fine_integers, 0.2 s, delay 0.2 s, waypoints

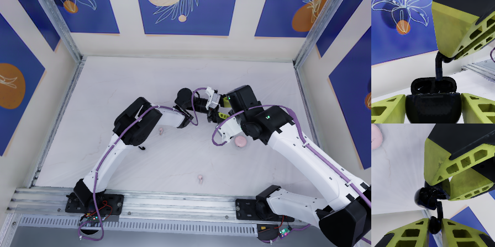R 284 -212 203, 66 -9 -75, 60 65 46, 13. L 315 -195 161, -32 -93 16, -94 30 -15, 50. Camera -132 -38 836, 50 3 -86, 4 -100 -1
28353,-21183,20336,10490,21966,2858,1250,31548,-19469,16116,7816,-12925,11392,5006

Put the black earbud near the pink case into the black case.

28642,-20883,19634,10639,22120,2697,834,31547,-19468,16117,7858,-12928,11390,4472
